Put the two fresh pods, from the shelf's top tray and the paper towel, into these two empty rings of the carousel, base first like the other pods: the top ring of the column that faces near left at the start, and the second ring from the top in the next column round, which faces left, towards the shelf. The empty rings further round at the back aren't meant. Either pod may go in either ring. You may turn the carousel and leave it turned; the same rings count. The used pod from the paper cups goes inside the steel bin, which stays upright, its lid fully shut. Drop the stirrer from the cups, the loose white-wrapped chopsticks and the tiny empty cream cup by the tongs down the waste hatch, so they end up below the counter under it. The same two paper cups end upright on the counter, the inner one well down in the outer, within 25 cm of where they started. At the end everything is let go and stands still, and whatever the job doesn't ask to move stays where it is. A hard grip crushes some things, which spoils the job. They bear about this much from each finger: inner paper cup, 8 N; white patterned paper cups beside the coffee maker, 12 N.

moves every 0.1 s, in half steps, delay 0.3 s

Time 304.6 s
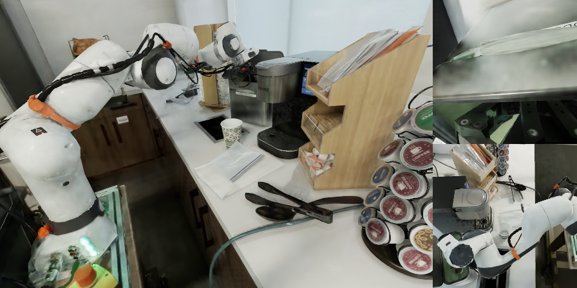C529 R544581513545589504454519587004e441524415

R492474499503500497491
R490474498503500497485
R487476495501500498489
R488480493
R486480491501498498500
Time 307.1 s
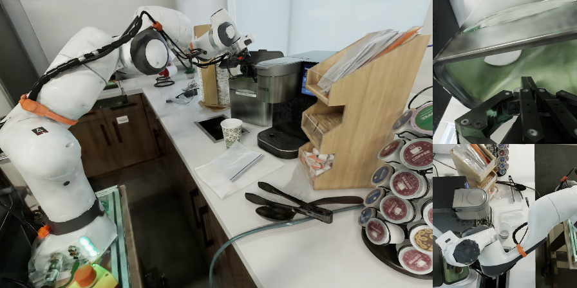C529 R542567515550586510455516588003e438513412

hold
R502496505
R502494505
R503494503
R503496503
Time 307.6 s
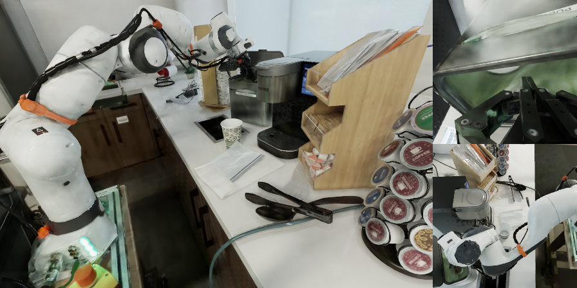C529 R542570513549587509455517588003e438512411

R503498503
R503498503
R503500503
hold
hold
R501504503
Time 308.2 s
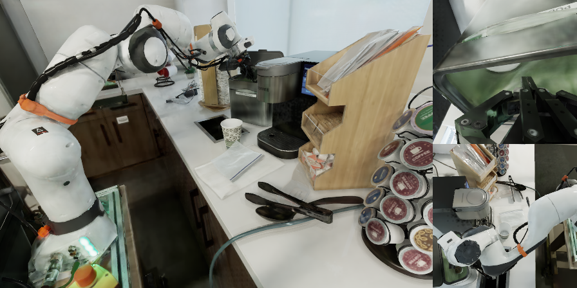C529 R542569513550586509455517588003e438512411

R501504503
R501504503
R500504500
hold
hold
hold
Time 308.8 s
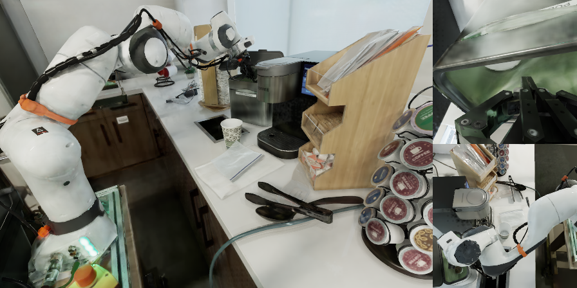C529 R542569514550586509455516588003e438513411

hold
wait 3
R498500499500500500520
R498500499500500500520
R498500499500500500517
R498500499500500500508
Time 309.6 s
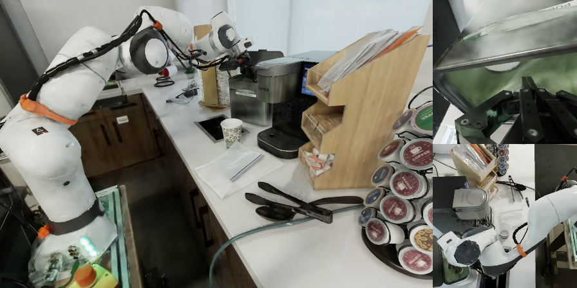C529 R542569514550586509455517588003e438513412

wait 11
R501506498
R503512499499500502500
R503518497
R505518498
R507520498499500504500
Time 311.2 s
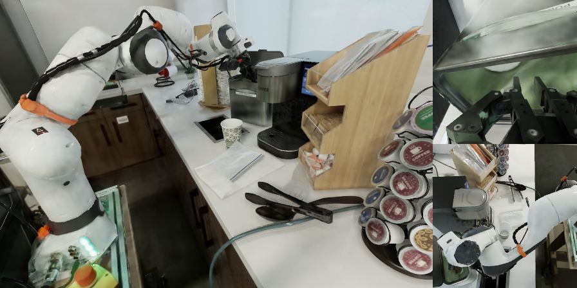C529 R542570514550586509455517588024e438513412

R509522499
R509524499497500503500
R510522502
R510522502
R513520505499498504500
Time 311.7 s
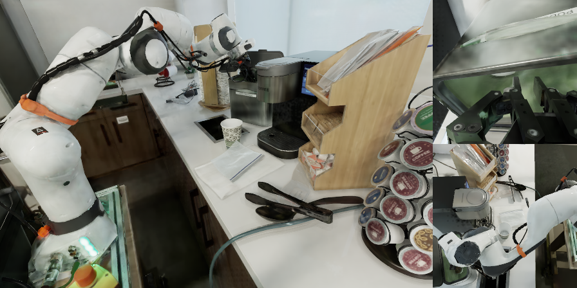C529 R542572513549587508455517588024e438513412

R514520503
R515518505
R515518505499498504500
R515520505
R514520507498498506500
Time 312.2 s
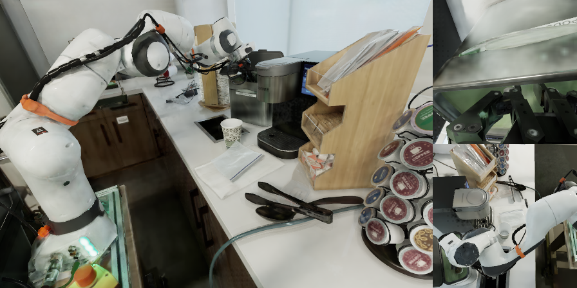C529 R542576512548588506456518588024e439515412

R512518507
R512520509499496504500
R512522509501496504500
R512522509500496506500
R512520509500496506500
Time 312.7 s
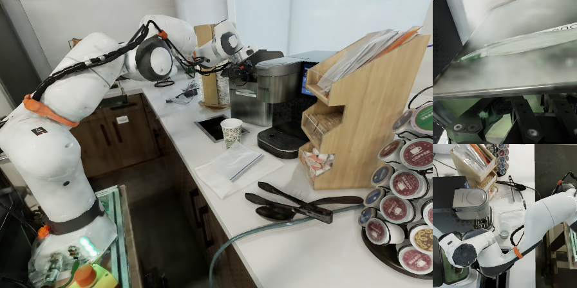C529 R543579511547588504456520588024e440519413

R512514509501496504500
R509510510
R507506511
R505504510
R504504508
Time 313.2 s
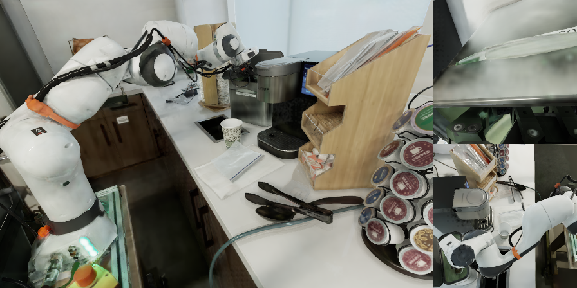C529 R544581511546589502456521587024e441522414

R504504508502496505500
R504504508
R504498508
R504494508
R502492505
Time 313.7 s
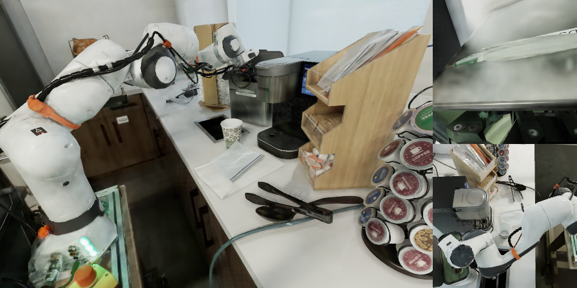C529 R544582511545589502455521587024e441524414

R499494504
hold
hold
hold
hold
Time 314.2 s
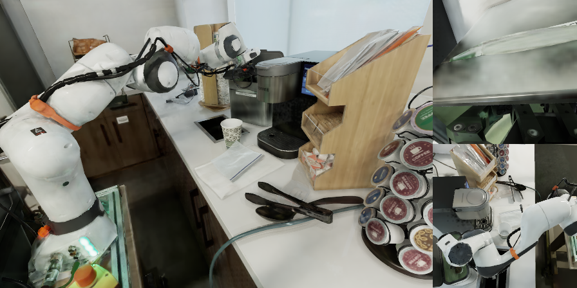C529 R545582512544590504454519587024e442527415

R499502497500502500476
R499502497500502500476
R499502497500502500480
R499500497500502500490
hold
hold
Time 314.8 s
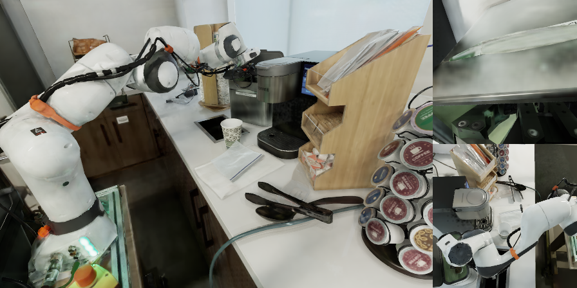C529 R545582513544590504454519587006e442527415

hold
hold
hold
hold
hold
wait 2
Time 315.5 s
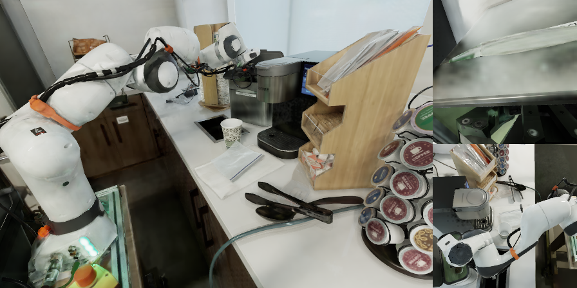C529 R545582512544590504454519587000e442527415

hold
hold
hold
hold
hold
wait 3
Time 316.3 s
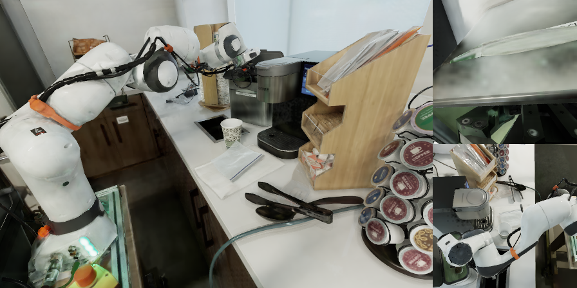C529 R545582512544590504454519587000e442526415

hold
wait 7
R502500501501500498514
hold
hold
R500500500500498500491
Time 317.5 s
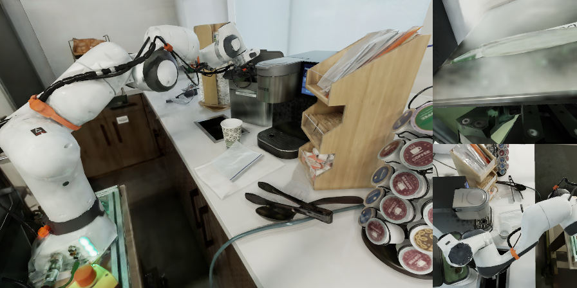C529 R544582512544590504454519587002e442526415

R500500500500498500490
R500500500500498500493
hold
hold
hold
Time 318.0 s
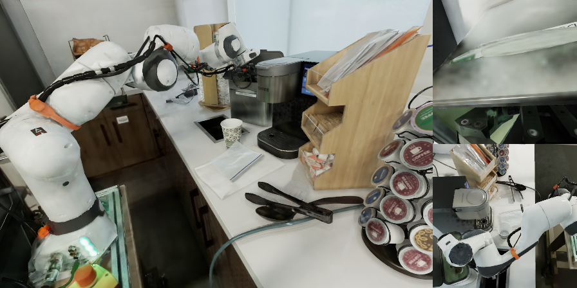C529 R545582512544590504454519587004e442526415

hold
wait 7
R499492502
R497484503501500496496
R497484503501500496514
R497488501
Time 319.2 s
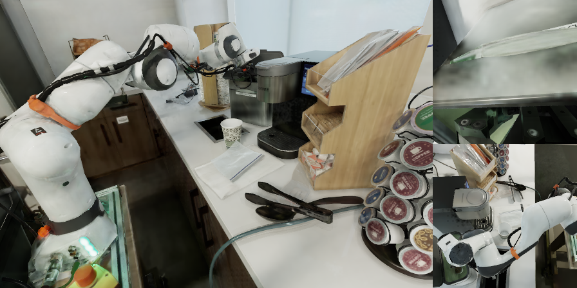C529 R545582512544590504454519587004e442525414

R496492499
R496498499498502499492
R496500499498502499487
R496500499498502499491
hold
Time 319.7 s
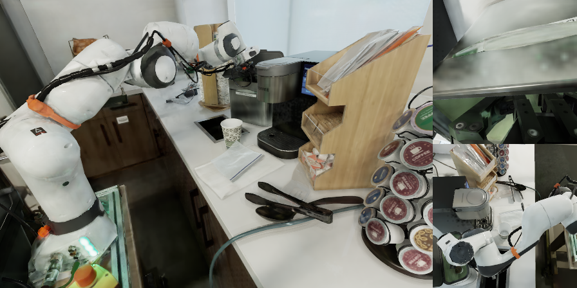C529 R545580513545589506454518587017e442523414

hold
hold
hold
hold
hold
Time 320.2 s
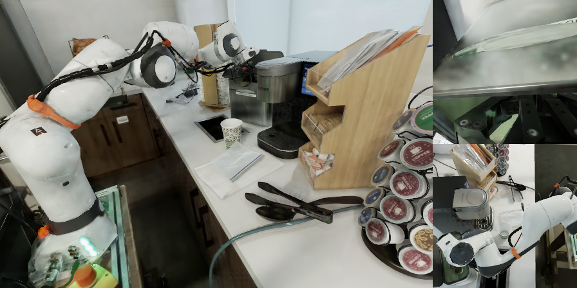C529 R544580513545589505453519586006e441523414

hold
R499502497
R499504497
hold
hold
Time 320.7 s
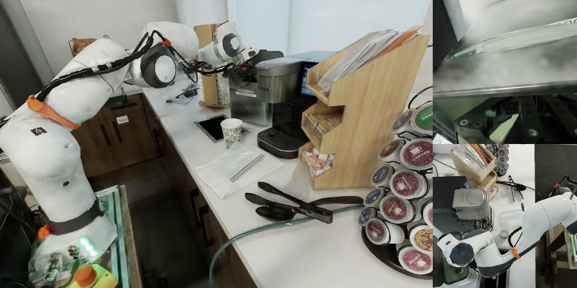C529 R544580513546589505454519587006e441523414

hold
hold
R500504500
R500506500
R502506501
R501504503
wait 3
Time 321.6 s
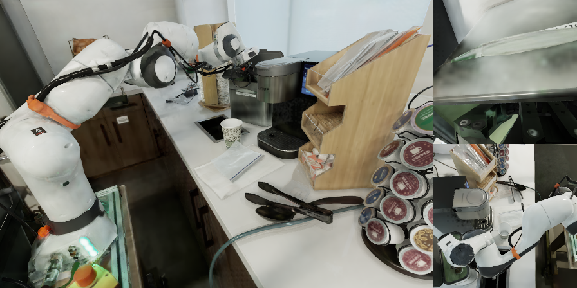C529 R544581512545589504454519587006e441523414

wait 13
R503498503
R503498503
hold
hold
R502502501
R500504500
R500504500
hold
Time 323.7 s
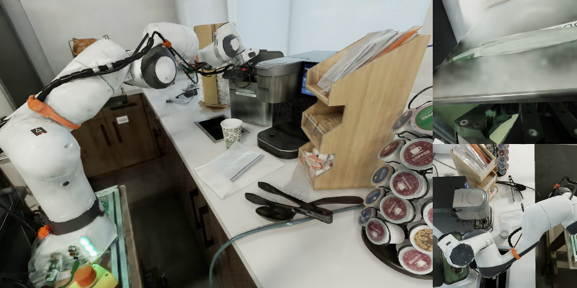C529 R544581513545589504454519587006e441524414

hold
hold
R500502500
R500506500
R500506500
R498506499
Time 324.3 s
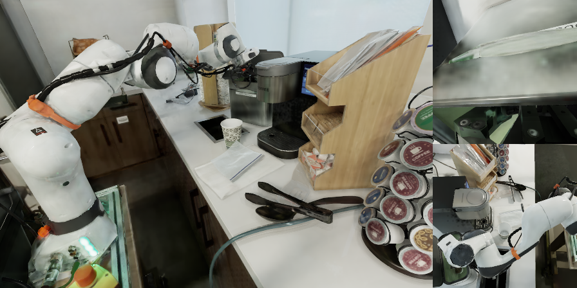C529 R544582513545589504454519587006e441524414

R499504497
hold
hold
hold
R499502497500500500514
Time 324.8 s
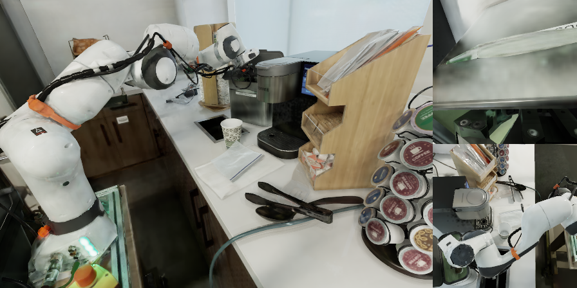C529 R544582513546589505454519587006e442524414

R499502497500500500506
hold
R497500497499500502494
R497498497
R497496497
R497496497
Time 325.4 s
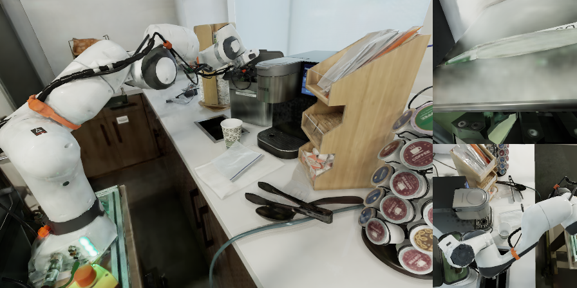C529 R545583513546589505454519587012e442524414

R497496497
R497496497
R497496497
R497498497
R497500497
R497502497
R497502497
R497502497
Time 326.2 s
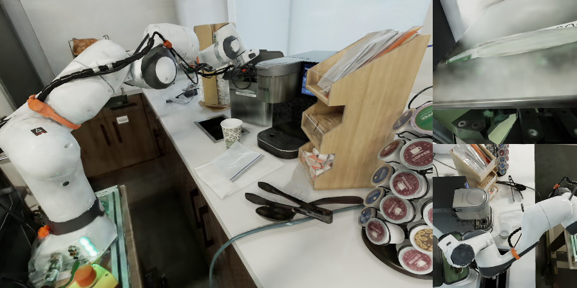C529 R545582513546589505454519587011e441524414

hold
R498500499500500500492
R497500501500500500492
R497500501500500500495
hold
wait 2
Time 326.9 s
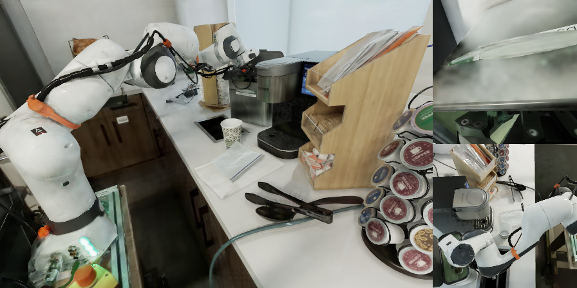C529 R544583512545589504454519587003e441524414

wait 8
R502498501
R502494501
R502492501
R502490501
R500490500
R500490500
R500490500
R501490498
R500494500
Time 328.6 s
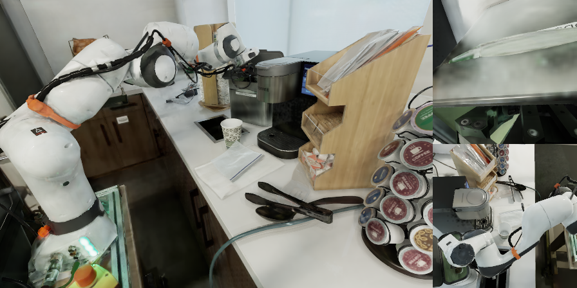C529 R544581513546589505454519587003e441523414

R500496500
hold
hold
R500494500
R502488501
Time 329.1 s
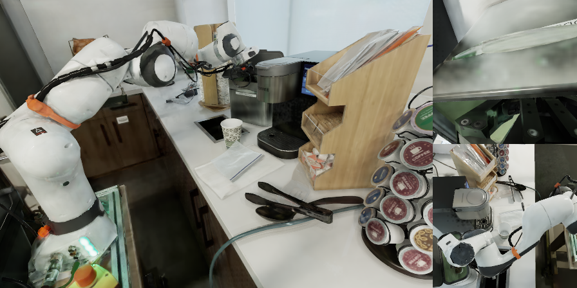C529 R544580512546589505455519587003e441523414

R501484503
R501482503
R501482503
R501482503
R503482503
R503482503
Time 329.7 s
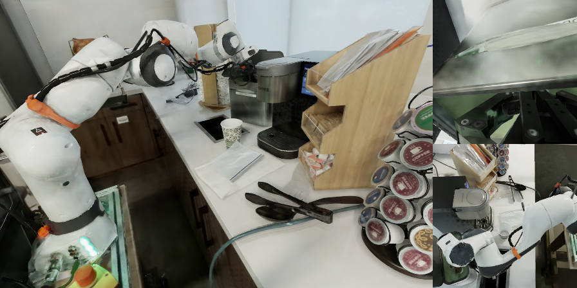C529 R544579512546589504455519587003e441522414

R503488503
R502494505
R502498505
R502500505
R502500505
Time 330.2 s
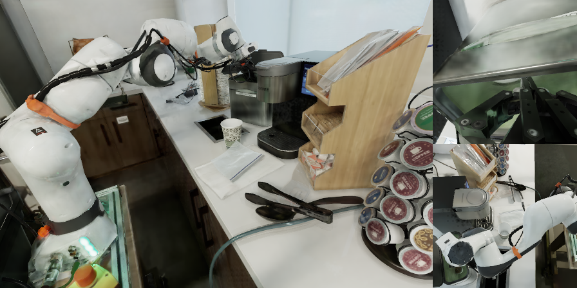C529 R544576512546589504456519588003e441522414

R502500505
R502502505
R502504505
R502506505
R502506505
R503504503
hold
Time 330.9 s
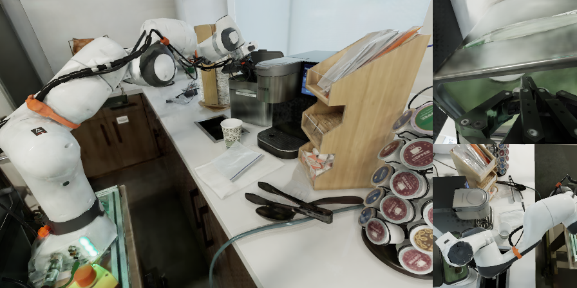C529 R544575512546589504455519587003e441522414

hold
hold
hold
hold
R498502499504500499497
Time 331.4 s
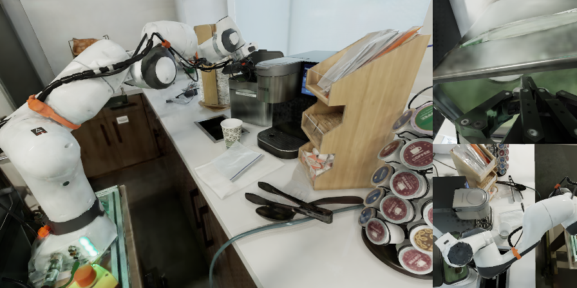C529 R544576513546589504455519587003e441524415

R498502499504500499514e495468490
R498502499
R499500497505500498500
R497496497506500496493
R496496494503502497488
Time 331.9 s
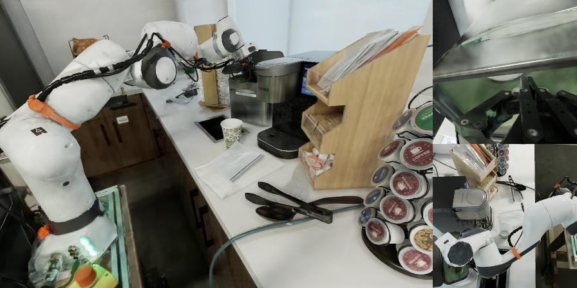C529 R545576513546589505454519587009e441524414

R493502489501504498492
R493510489
R496516492
R499516497
R502510501
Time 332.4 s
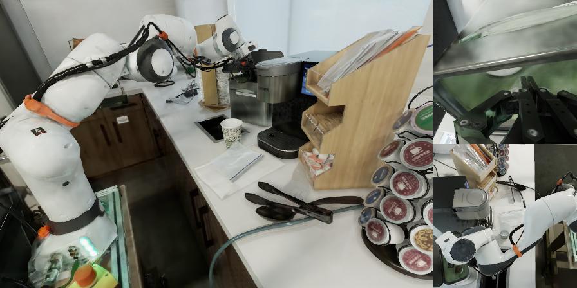C529 R545574513547588509454516588006e441519413

R503502503
R505496504
R505494504
R505494504
R505496504
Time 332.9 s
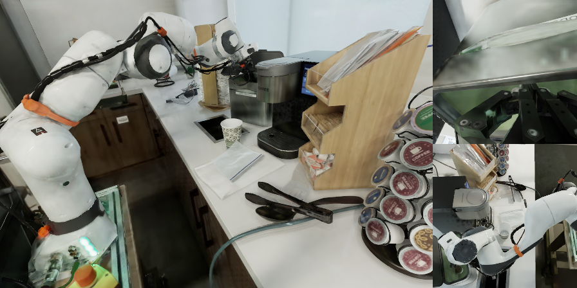C529 R544576512547588507455517588006e440517412

R505496504
R505498504
R503500503
R504502501
R502504501
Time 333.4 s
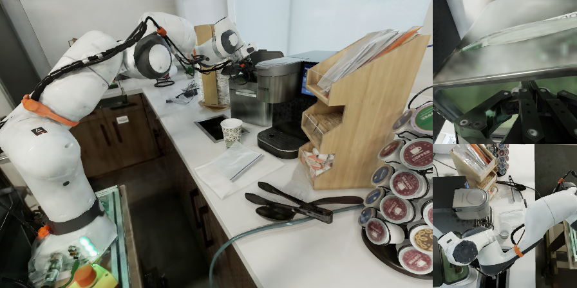C529 R544575512548588507455517588006e440517412

R502506501
R502506501
R502504501
hold
hold
hold
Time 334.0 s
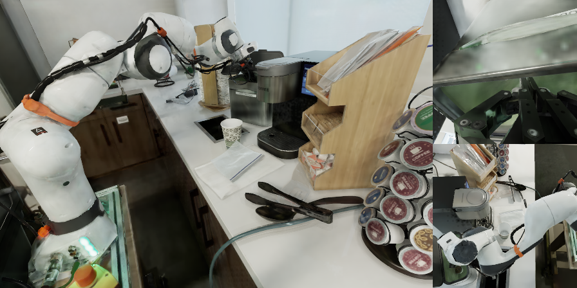C529 R544575513548587507455517588006e440517412

hold
hold
hold
hold
hold
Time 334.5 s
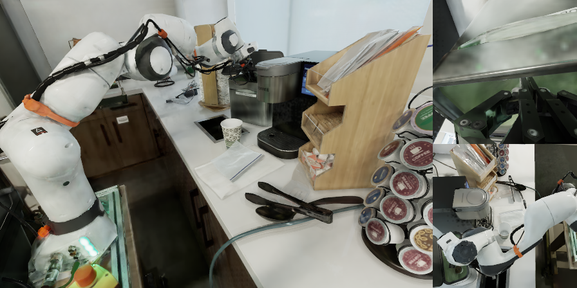C529 R544575513548587507455517588006e440518413

hold
R498502499499498502514
R498502499499498502506
hold
R499500502500498500494
hold
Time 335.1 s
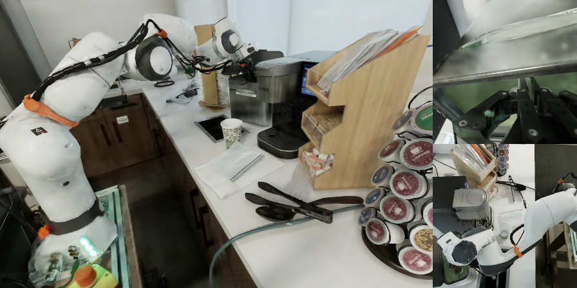C529 R544575513548587507456517588013e440518413

hold
hold
hold
hold
hold
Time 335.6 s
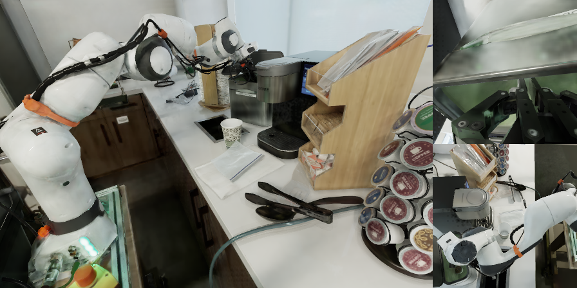C529 R545575512548587507455518588011e440518413

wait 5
R500500500500500500492
R500500500500500500492
R500500500500500500495
hold
hold
hold
hold
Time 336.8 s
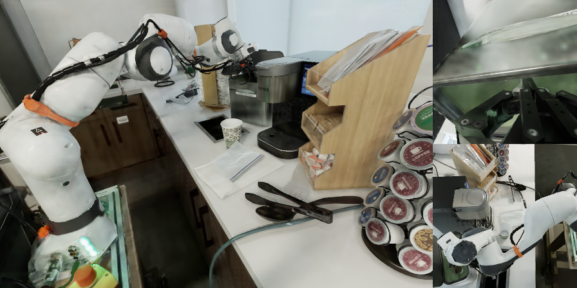C529 R544576513548588507455518587003e440518413

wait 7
R500510500
R500518500
R500522500
R500522500
R499522502
R499522502
R500522500
R500524500
R501518498
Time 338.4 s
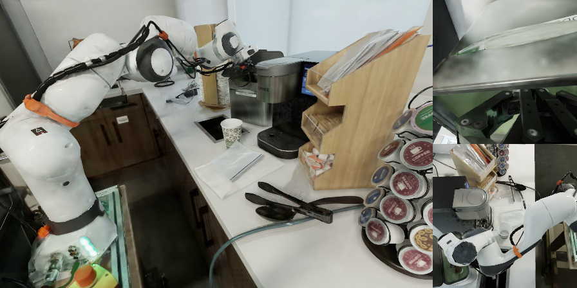C529 R544578513547588507455518587003e440519413

R501514498
R501508498
R501506498
R501504498
R501504498
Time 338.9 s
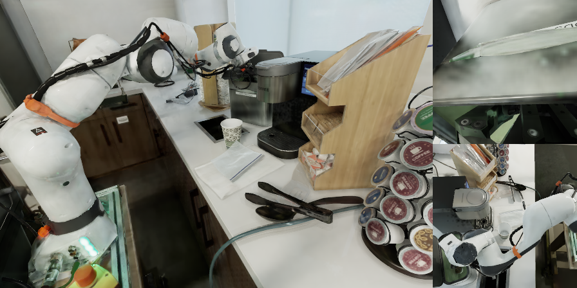C529 R544581513547588507454518587003e441520413

R499504497
R499502497
R499500496
R499496496
R499494496
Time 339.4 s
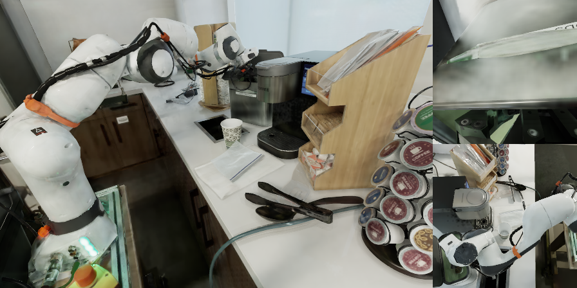C529 R544582513547588507454517587003e441520413

R499494496
R497494497
R497496497
hold
hold
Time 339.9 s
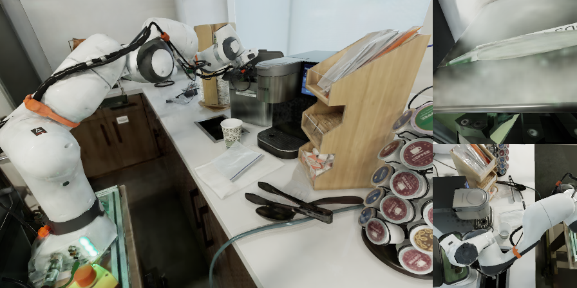C529 R545582513548588507455517588003e441519413

hold
hold
hold
hold
hold
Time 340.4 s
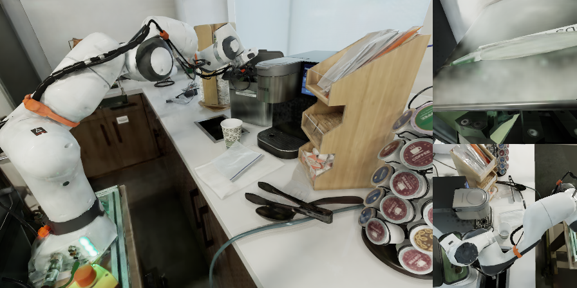C529 R544581512548588507455518588003e440518413

R502500501499500502497
R502500501499500502514
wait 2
R502500501499500504492
R502500501499500504488
R502502501499500504491
R501504504
